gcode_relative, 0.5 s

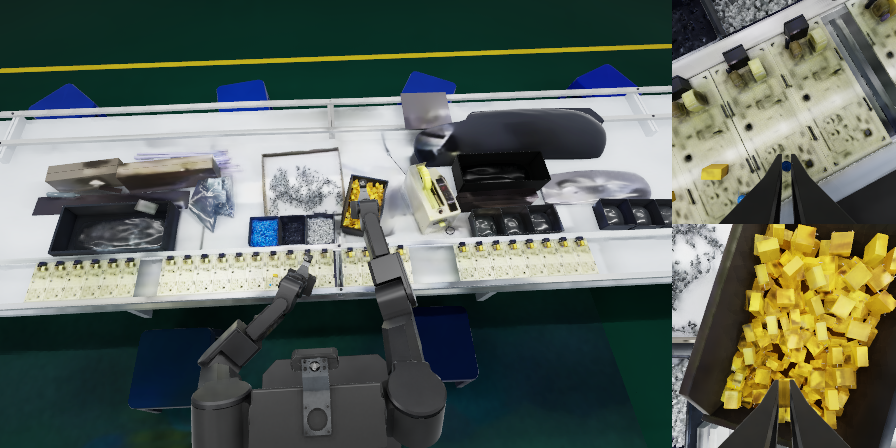R 668 -176 123, 45 1 -89, 2 -100 -1, 8. L 418 46 98, 45 -24 -86, -47 -88 0, 7. Camera 37 -40 1329, 43 -2 -90, -6 -100 0

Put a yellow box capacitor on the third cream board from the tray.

T1 G91 G1 X0.0 Y0.0 Z0.0 A0.0 B0.0 C0.0 S0.0
T2 G91 G1 X-13.2 Y-4.9 Z-24.1 A-0.3 B-0.1 C0.0 S0.0
